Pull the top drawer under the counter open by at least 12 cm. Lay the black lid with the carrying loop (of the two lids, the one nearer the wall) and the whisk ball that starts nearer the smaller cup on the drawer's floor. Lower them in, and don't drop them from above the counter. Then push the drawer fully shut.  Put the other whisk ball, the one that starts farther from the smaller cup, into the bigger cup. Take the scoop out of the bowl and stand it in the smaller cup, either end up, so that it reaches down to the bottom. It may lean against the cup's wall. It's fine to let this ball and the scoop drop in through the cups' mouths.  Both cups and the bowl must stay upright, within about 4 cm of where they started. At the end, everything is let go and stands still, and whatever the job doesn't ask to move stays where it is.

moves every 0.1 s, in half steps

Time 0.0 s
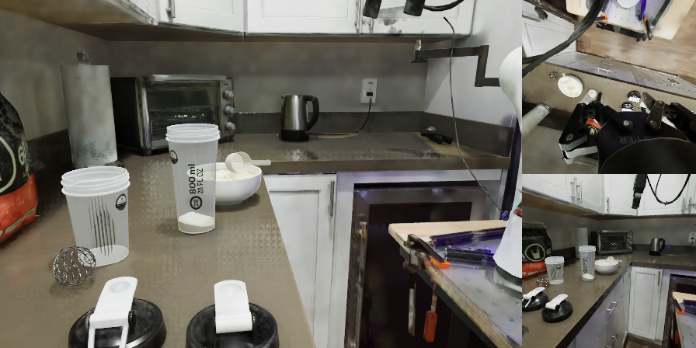C515 R540486375481598507528512405088e669434397

R496526507493510500495
R489552515486520501495
R485576521477530500490
R485590526472536500493
R487578522475532499495
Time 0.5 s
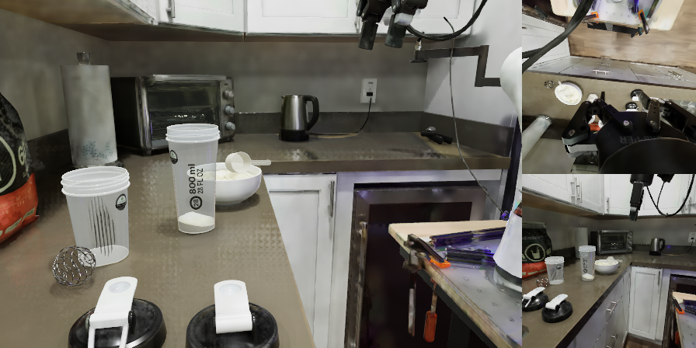C515 R538497378482598500515503401077e669434397

R486578520475532499494
R484580519474534501494
R486570515477530500495
R485574517477532500493
R484578519474534501493
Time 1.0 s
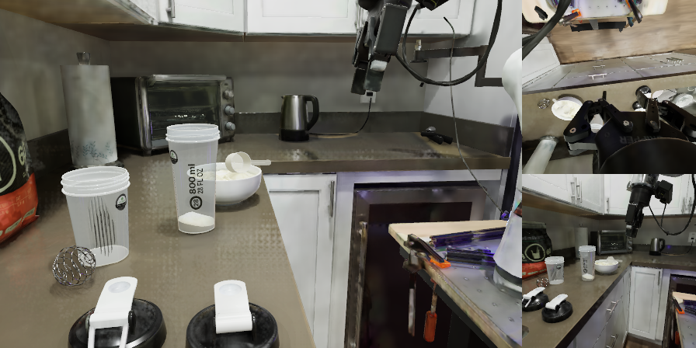C515 R535511382481598490497489401067e667433396

R485568517477532500493
R486576520475532499494
R483580520474534501494
R483570518477530500495
R483576520477532500494
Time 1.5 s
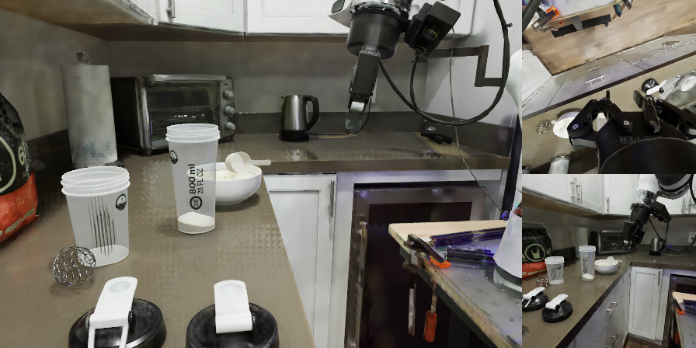C515 R533525386478595480479475406056e662430396

R482580522475536499493
R484570519478532499495
R485578521476532498494
R481582521475534499494
R481572517478528499495
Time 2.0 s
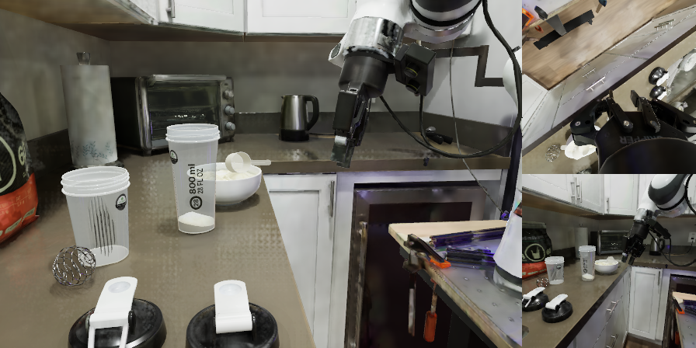C515 R530538391472592471459462417044e653425399

R483580518478528499493
R480584518478530499493
R481574517479526500500
R481582521480526498494
R479586525478528499494e367484533
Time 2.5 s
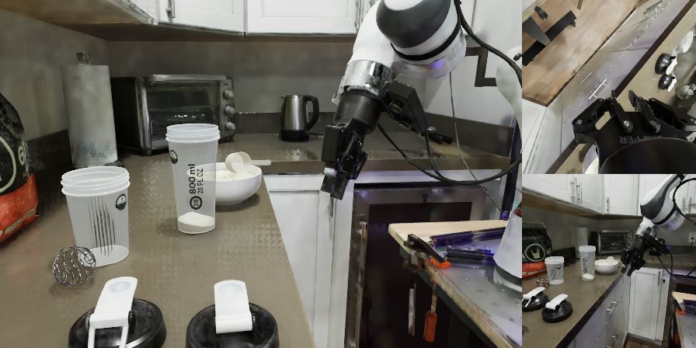C515 R528552393466587463445450433033e637422406

R477574524482526499495e375488519
R473580530483528497500
R467584536483530497500
R468576535487526499500
R464580537487526499500
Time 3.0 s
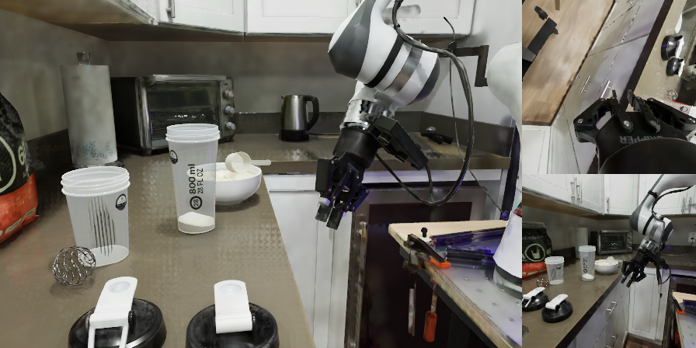C515 R527566396459581457433442454031e615421407

R461584540486528501500
R464578537488524500500
R469586542489526498500
R470588540488526497500
R472584539488524497500
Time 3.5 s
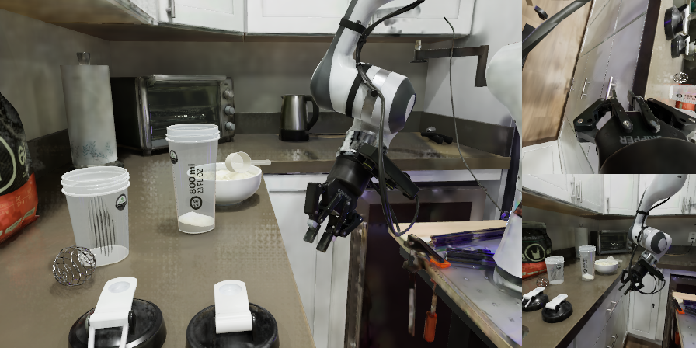C515 R522578400451575455427437475031e591425391

R480566535492516498500
R483558529494514499500
R483548520494514499500
R482540515493514500500
R485536514493512500500
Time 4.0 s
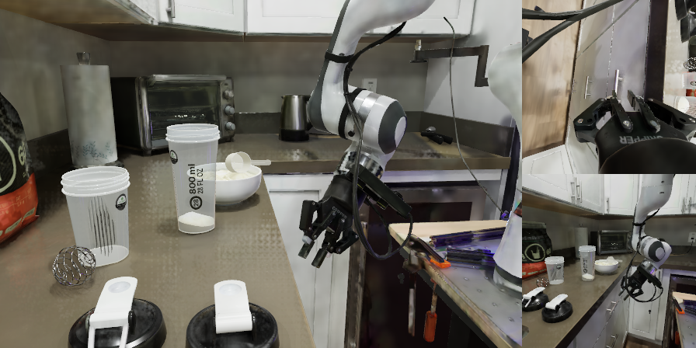C515 R521588404448573456424437484031e575434383

R484530511493512500500
R486526512493510500500
R485524510493510500500
R486524508493510500500
R486522508493512500500
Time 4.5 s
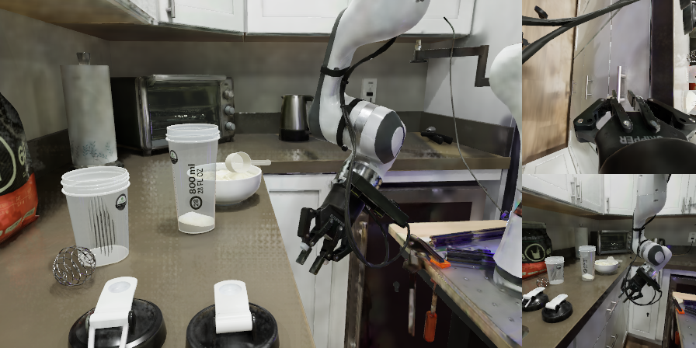C515 R520592406446572456424436490031e569439382

R487518506493508500500
R488512505496506500500
R489506503496506500500
R488502500497506501500
R489502498
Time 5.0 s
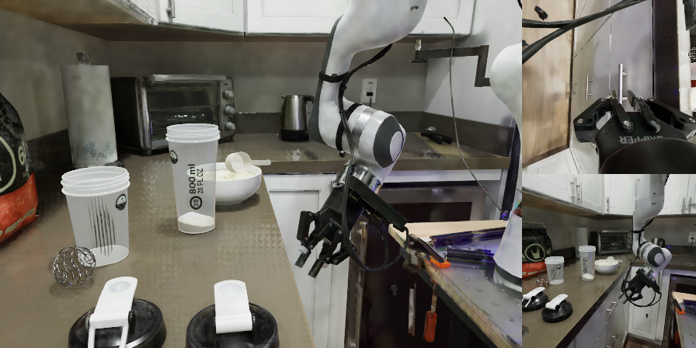C515 R520593406445571456424436492031e567441382

R491502499
R493502500
R495500501
hold
hold
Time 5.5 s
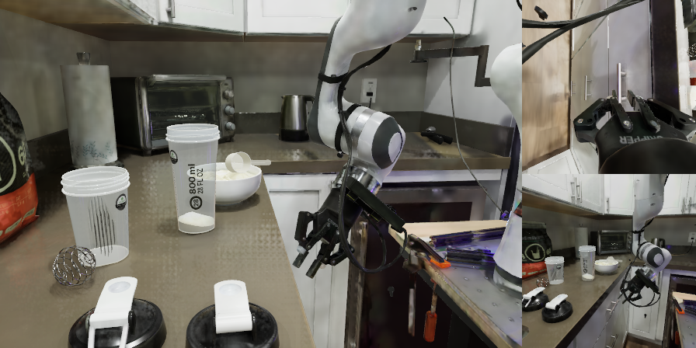C515 R519594406444570457424436494031e567441382

hold
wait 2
R491514492
R481528482
R468544472
R460558465501496498500
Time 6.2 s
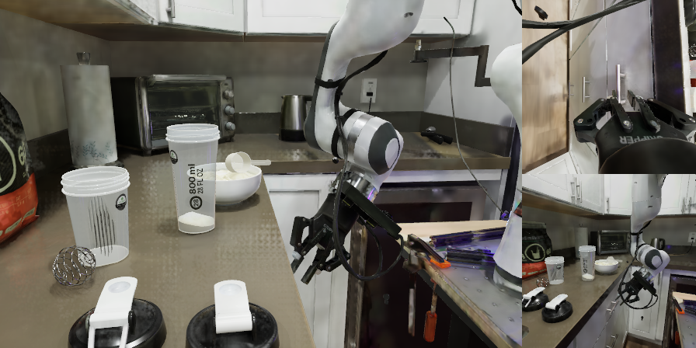C515 R515596403443570457424435495031e565444380

R467554474
R475544483
R488528497501498498487
R493514505501500498487
R496504507500500500490
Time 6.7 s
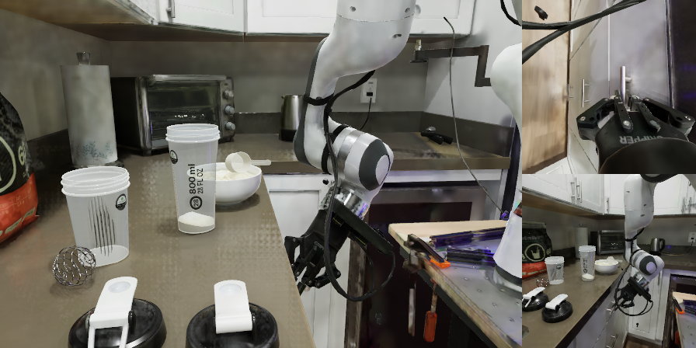C515 R512603400445570456423436494018e560450377

R497498505
R500498504
hold
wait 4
R527498502501500498500
R554498504
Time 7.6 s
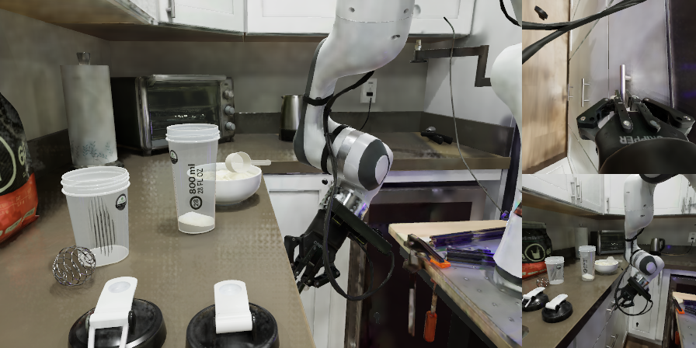C515 R512603400444570456423436495017e559450377

R582498506502498497500
R609498508503498495500
R611498509504498493500
R621498511502498492500
R628498510503498490500
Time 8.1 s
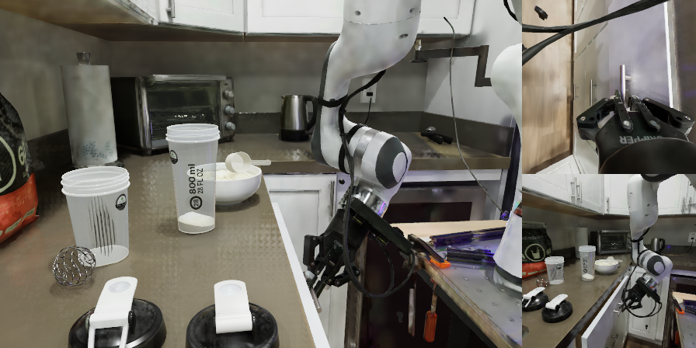C515 R523603401444570456423436495018e560449379

R614498511502498492500
R617498510503498490500
R612498510503498490500
R606498509504496493500e511482532
R585498508504496493500e511484529
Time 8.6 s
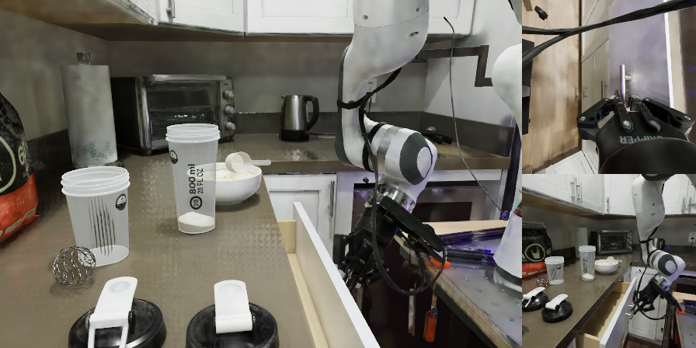C515 R538603402446572456421438495018e561447382

R577498508504496493500
R568498507503498495500
R561498506503498495500
R559498507503496495500
R557498506503496495500
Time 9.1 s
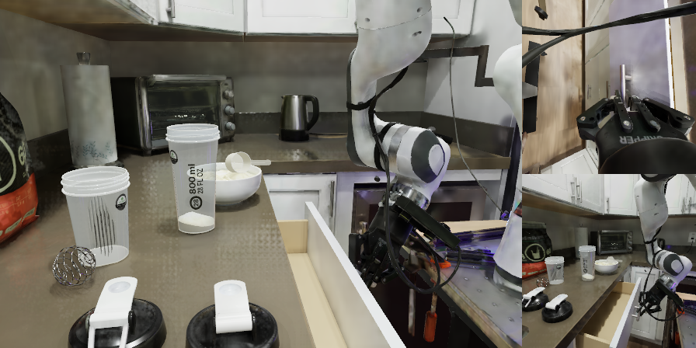C515 R545603403447573456421439495018e561447385

R554498506503496495500
R553498505503496495500e508488521
R550498506503496495500e508488521
R550498506503498495500
R544498505503498495500
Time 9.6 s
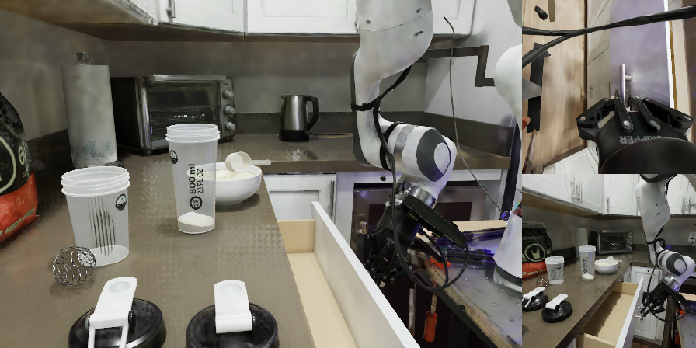C515 R549603403448573456420440495018e561447387

R537498503
R530498504503498495500
R528498503
R526498504502496497500
R526498504
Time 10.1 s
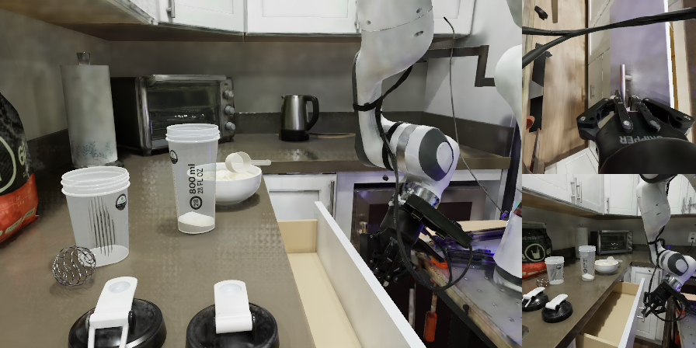C515 R551603403448573456420440495018e561446388

R521498503
R515498502
R506498501
hold
R491498499
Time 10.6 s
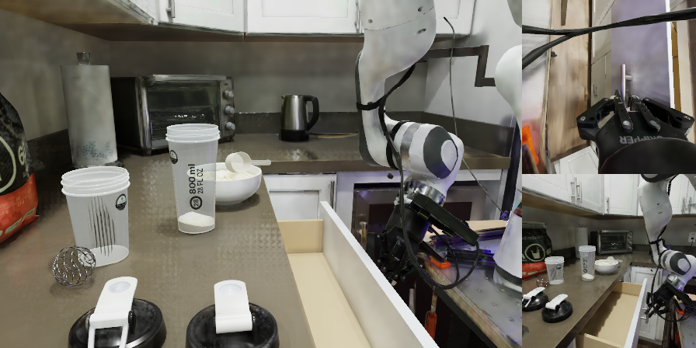C515 R555603404450575456419442493018e561446389

R491498499
R491498499
R491498499
R491498499
R489498498
R489498498
R491498499
R492498498
R497498498
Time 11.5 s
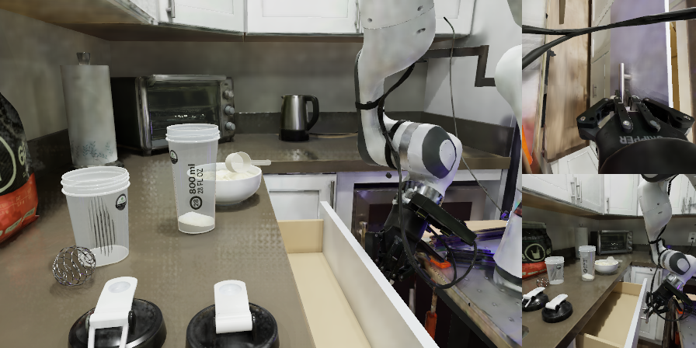C515 R554603404450574456419441493018e562445389

hold
hold
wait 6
R513476510501502498510
R526452522499502497510
R524408530499500481509
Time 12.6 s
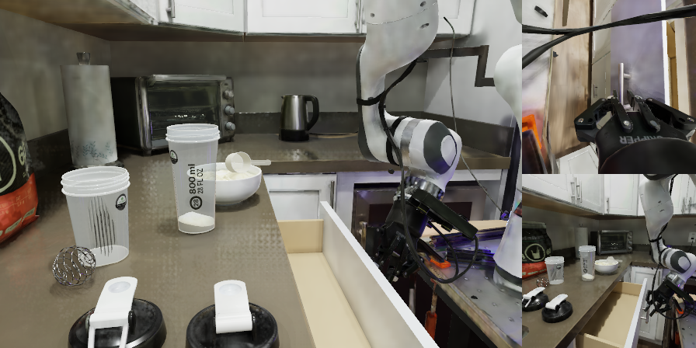C515 R556600406452576455418444492028e566442389

R516372532500500468500
R487346518500502461500e904338669
R461328496497504461500e945378666
R437352477494506483500e882422652
R412370483498508503500e816456618
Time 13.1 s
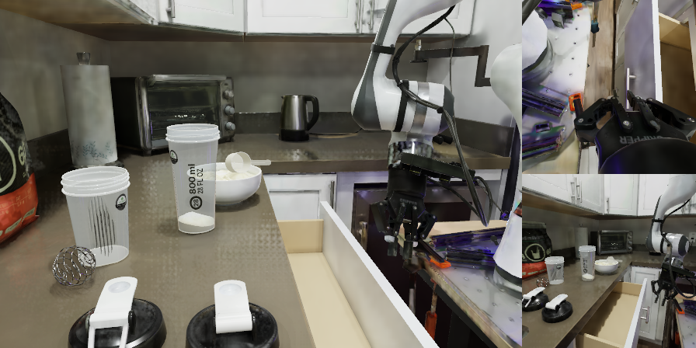C515 R566587409483586453404475488029e599423400

R406390503504510516500e749478581
R394378496510512511500
R406376475512512495500
R410382456516508477523e602498441
R406384443519506467523e551496433
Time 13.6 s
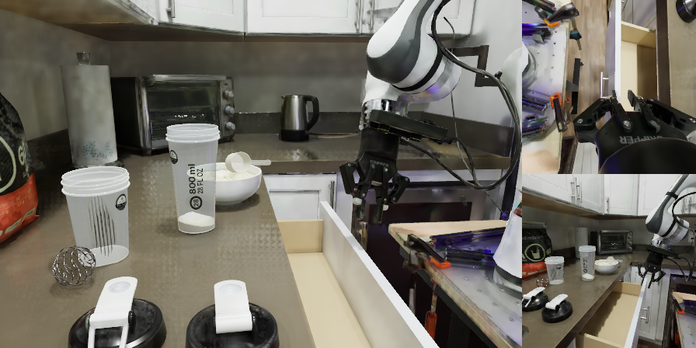C515 R547566406482589459403476491037e631420405

R415406436516504468530
R426432440513504473520
R438456447510502476511
R463480464505500480500
R460492461506498482500
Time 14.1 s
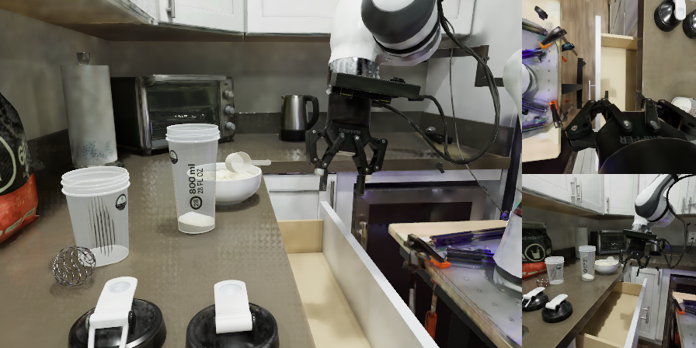C515 R532552396489594467401486491062e633420398

R455502450506496485500
R444504437506494485500
R455508446505494487500
R450512443507494488500
R447514441507496488500
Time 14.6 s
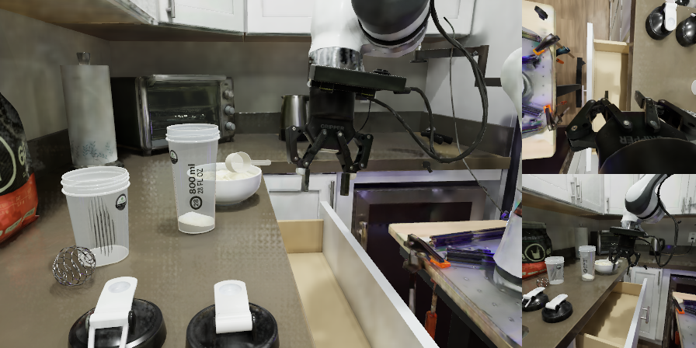C515 R524549386492595471401488489062e626419397

R437514433509496489500
R448518446508496491500
R445520444508496491500
R441520442509494489500
R433518436511494490500
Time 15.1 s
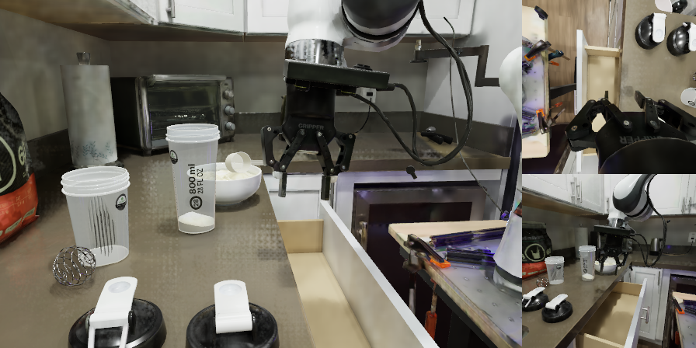C515 R513547376493597476401490487062e617419394

R445520444508496491500
R445522440508496491500
R443524439508496491500
R436522432509494489500
R447522444506496490500
